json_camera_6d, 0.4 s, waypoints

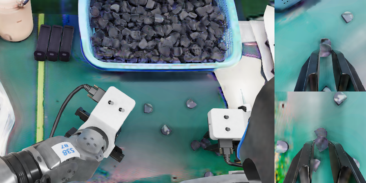R 135 95 740, -65 30 70, -4 -93 37, 18. L -46 56 722, 22 -22 95, 83 55 -6, 15. Camera 718, 18 -35 -92
{"right": {"position": [0.135, 0.095, 0.740], "rotation": [-0.760, -0.213, -0.614, -0.035, -0.930, 0.366], "gripper": 0.018}, "left": {"position": [-0.046, 0.056, 0.722], "rotation": [0.511, -0.802, -0.309, 0.830, 0.554, -0.063], "gripper": 0.015}}

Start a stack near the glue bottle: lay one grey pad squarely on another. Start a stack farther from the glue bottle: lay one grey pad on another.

{"right": {"position": [0.126, 0.096, 0.739], "rotation": [-0.761, -0.205, -0.615, -0.033, -0.935, 0.354], "gripper": 0.012}, "left": {"position": [-0.044, 0.049, 0.726], "rotation": [0.550, -0.774, -0.314, 0.797, 0.599, -0.078], "gripper": 0.011}}
